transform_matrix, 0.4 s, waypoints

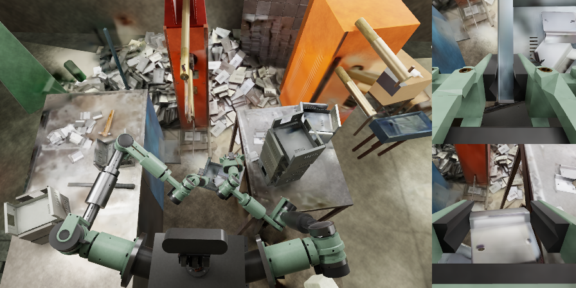R 542 -127 99, 72 -1 -69, 11 -99 13, 59. L 411 27 85, 44 -12 -89, -26 -97 0, 12. Camera -104 -48 1385, 49 1 -87, 3 -100 1
right matrix: 0.683 0.113 0.721 0.542 0.169 -0.986 -0.006 -0.127 0.710 0.126 -0.692 0.099; gripper: 0.059
left matrix: 0.860 -0.259 0.440 0.411 -0.230 -0.966 -0.118 0.027 0.456 0.000 -0.890 0.085; gripper: 0.012

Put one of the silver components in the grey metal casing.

right matrix: 0.642 0.338 0.688 0.446 0.342 -0.930 0.138 -0.099 0.687 0.146 -0.712 0.104; gripper: 0.055
left matrix: 0.857 -0.256 0.447 0.411 -0.228 -0.967 -0.118 0.028 0.462 -0.001 -0.887 0.085; gripper: 0.000
